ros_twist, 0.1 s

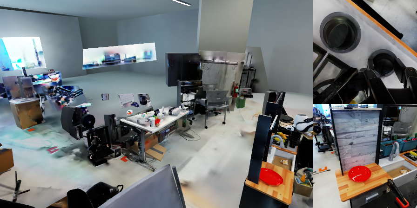R 535 -458 27, -1 1 -100, -65 76 1, 37. Camera 553 1550 992, 65 -69 -33, -73 -69 0

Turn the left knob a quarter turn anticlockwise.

twist: {linear: {x: -0.012, y: -0.007, z: 0.000}, angular: {x: 0.06, y: 0.01, z: 0.03}}
gripper: {position: 0.005}
